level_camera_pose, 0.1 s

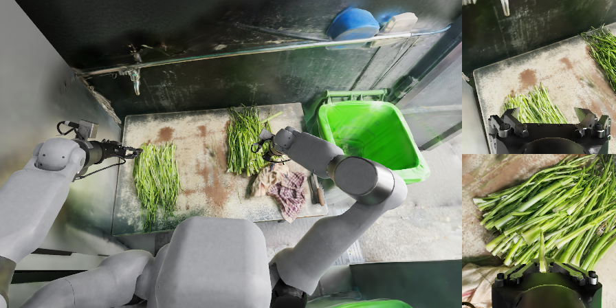R 167 1018 453, -14 96 22, 48 -13 87, 8. L -355 775 379, 19 84 51, 95 -3 -31, 88. Camera 1112, 1 91 41, 100 -1 0
R542755363486596522548487587008 L411694345519584551595497469088

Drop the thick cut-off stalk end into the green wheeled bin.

R570748374497595532564477573000
